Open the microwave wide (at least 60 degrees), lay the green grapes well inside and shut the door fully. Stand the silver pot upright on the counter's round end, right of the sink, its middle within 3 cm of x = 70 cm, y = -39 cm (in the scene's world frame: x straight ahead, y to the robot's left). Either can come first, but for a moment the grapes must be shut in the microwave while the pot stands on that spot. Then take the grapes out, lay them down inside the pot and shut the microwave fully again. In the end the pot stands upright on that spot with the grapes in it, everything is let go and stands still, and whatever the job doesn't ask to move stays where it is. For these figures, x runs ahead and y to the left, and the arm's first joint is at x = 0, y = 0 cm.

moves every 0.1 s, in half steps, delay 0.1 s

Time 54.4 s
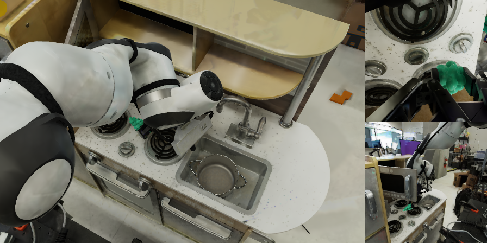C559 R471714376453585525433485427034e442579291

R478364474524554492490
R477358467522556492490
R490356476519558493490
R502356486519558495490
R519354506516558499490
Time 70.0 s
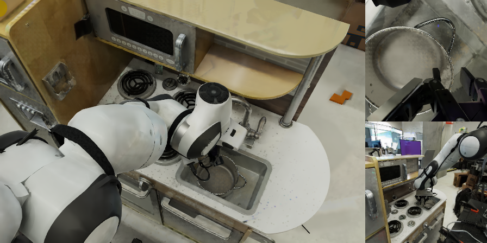C559 R521743363505600501474500597031e452612289

R504522503
R504518501
R504512501
R504506501
R504504501500500500488
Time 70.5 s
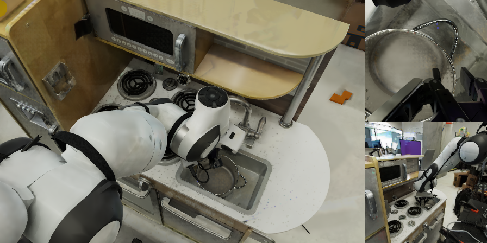C559 R521746363505600501474500596031e452616288

R504504499500500500488
R502504498500500500473
R502502498500500500482
R500502498500500500483
R500502500500500500491
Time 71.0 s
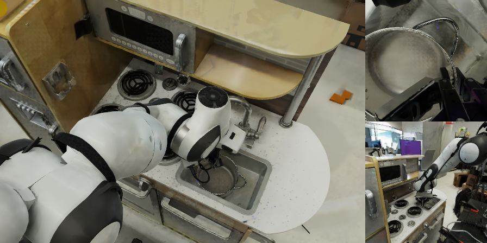C559 R521746363505600501474500597008e452616288

R500480500500500500493
R498460500500500500494
R496422497500500500494
R493390495
R489362492
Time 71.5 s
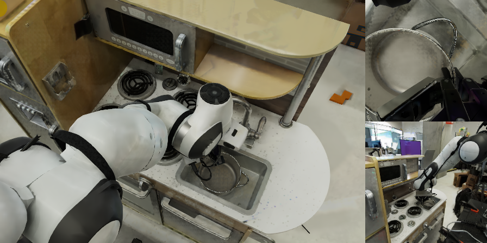C559 R523741365506600502474500597006e452611289

R484346487
R477380482
R472422475495498505495
R469460470495498505495
R473484471495498503495
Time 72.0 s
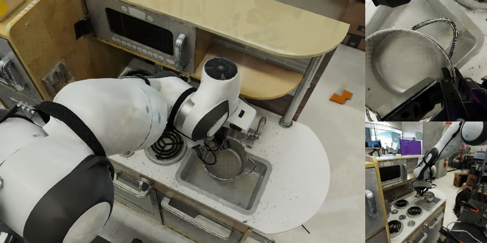C559 R524723366506600502475499597006e452597289

R476490475
R481486482
R484484487
R486492487
R487504483
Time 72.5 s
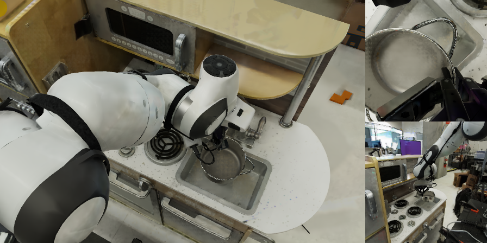C559 R522720365505600502475500597006e451593289

R491516484
R494518487
R499514494
R502506502
R503502507
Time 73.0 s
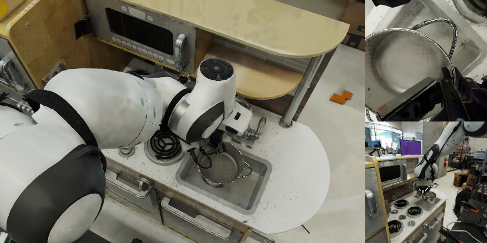C559 R520722362505600500474501597006e451591289

R504500509
R505500507
R505500507
R503500507
R503502507
R501502504
R502504502
R500506502
